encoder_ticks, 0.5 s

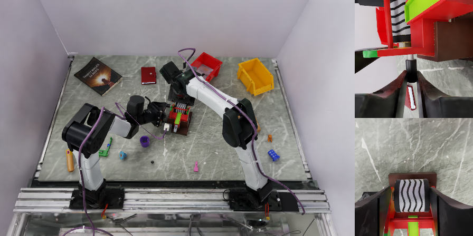R joints 40 129 116 -57 25 50, 413 -22 93, 51 -13 -85, -25 -97 0, 61. L joints -25 107 40 42 31 90, 397 57 67, 49 -80 -35, -38 16 -91, 16. Camera -200 28 953, 52 -3 -85, 0 -100 3
2504,3518,3371,1398,2336,2614,61,1768,3270,2505,2530,2404,3075,16

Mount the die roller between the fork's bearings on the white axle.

2503,3517,3372,1388,2332,2613,60,1746,3277,2504,2547,2372,3071,0
